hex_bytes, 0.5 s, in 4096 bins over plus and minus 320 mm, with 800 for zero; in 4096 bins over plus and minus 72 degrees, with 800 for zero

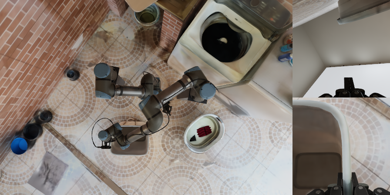R -342 1649 -369, -1 93 -38, -100 0 2, 14. L 275 1949 -139, 41 -21 -89, 81 -36 46, 0. Camera 2199, 0 100 3, 100 0 0

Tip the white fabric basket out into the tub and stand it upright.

8037FF7F880280B8026288007FF800800800800FF2
